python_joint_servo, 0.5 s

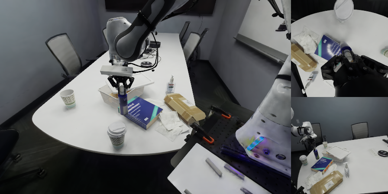R joints 8 34 10 -110 -13 142 77, 596 197 213, 1 -2 -100, 77 63 -1, 29. Camera 90 546 607, 56 -59 -57, -71 -71 4
arm.servo_j([0.143, 0.589, 0.181, -1.916, -0.222, 2.485, 1.339])
arm.gripper.move(0.029)

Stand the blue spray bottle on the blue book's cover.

arm.servo_j([0.013, 0.503, 0.188, -1.980, -0.170, 2.466, 1.163])
arm.gripper.move(0.000)
